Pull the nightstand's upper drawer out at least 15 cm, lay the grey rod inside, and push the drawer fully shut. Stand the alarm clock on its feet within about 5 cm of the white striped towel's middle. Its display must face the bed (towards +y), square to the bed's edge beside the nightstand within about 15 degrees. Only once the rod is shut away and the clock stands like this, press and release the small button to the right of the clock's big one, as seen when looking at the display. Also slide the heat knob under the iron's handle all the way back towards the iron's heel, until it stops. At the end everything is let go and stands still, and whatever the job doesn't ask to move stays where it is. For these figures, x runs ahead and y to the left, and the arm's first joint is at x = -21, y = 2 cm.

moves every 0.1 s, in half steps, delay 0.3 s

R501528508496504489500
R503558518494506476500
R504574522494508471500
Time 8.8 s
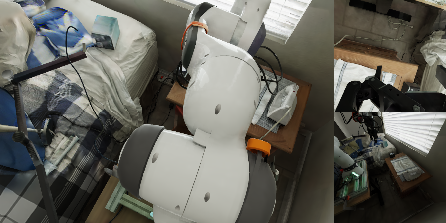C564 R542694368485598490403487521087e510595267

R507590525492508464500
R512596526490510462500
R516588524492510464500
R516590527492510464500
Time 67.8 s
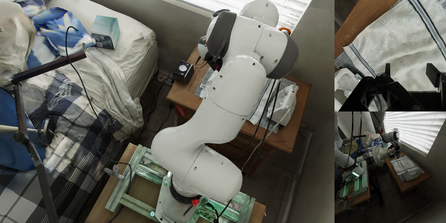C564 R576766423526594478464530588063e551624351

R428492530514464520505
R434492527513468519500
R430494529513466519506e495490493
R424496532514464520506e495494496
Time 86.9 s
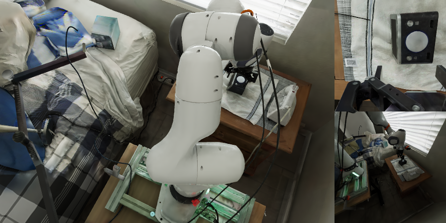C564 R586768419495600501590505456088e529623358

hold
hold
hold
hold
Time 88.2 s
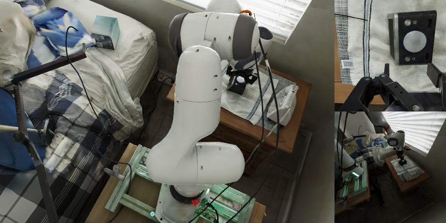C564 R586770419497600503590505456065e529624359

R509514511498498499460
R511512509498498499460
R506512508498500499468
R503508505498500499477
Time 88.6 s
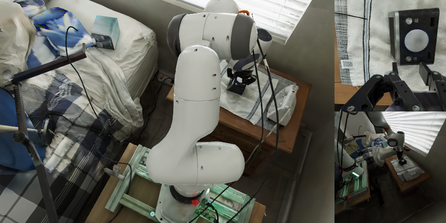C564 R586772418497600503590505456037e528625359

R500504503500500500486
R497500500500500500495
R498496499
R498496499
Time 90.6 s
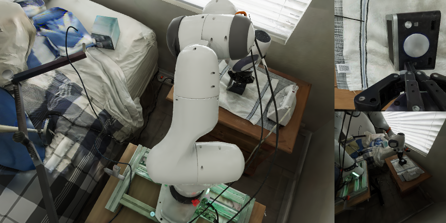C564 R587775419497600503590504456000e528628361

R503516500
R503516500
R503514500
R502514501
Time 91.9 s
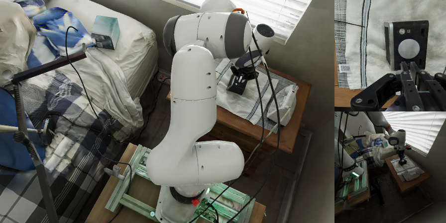C564 R591766421500600504591502458015e525625359

R504442474496502505540
R489474477495502503540
R484492478495502503533
R484496478493502502525
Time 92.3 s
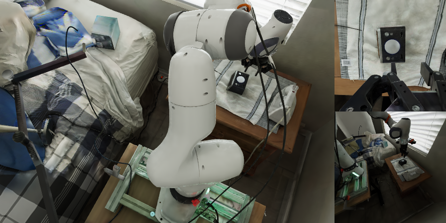C564 R599749420499600505591503458050e525618354

R490492481493504502516
R492490485496502502507
R495488490
R497490495
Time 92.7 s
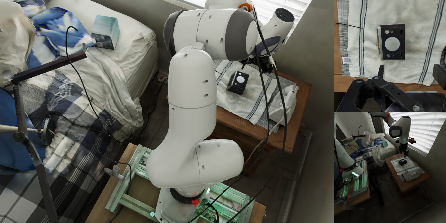C564 R598749419498600504591503458084e525617353

R498492496
hold
hold
R503504500
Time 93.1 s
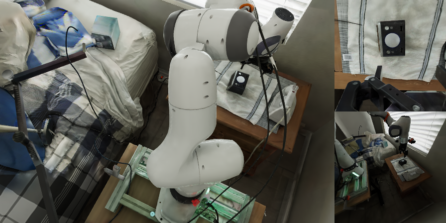C564 R597748417498600503590503457088e525615352

R504504501
R503504503
R503504503
R503504503
R503504503
R503504503
R503504503
R503504503
R503504503
R503502503
R503502503
R502500504
R503500505
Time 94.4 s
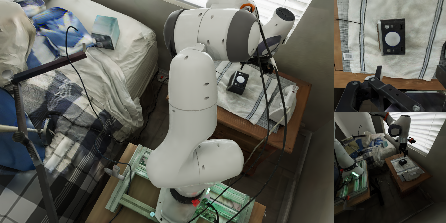C564 R597747417497600503590504457088e525615351

R503500505
R502500504
hold
hold
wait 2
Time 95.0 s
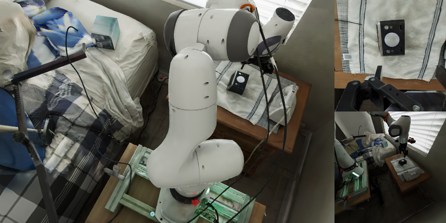C564 R597747417498600503590503457088e525615351

hold
hold
hold
hold
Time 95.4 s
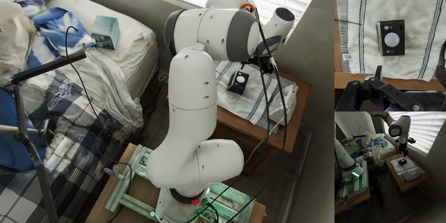C564 R597747417498600502590503457088e525615351

hold
hold
hold
hold
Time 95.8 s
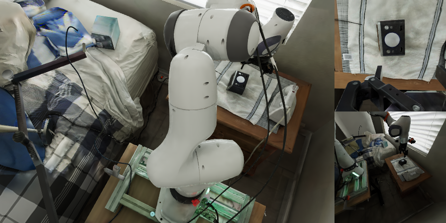C564 R597747417498600502590503457088e525615351

hold
hold
hold
hold
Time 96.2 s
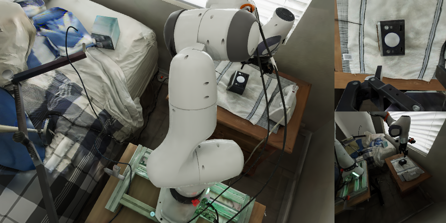C564 R597747417498600502590503457088e525615351

done
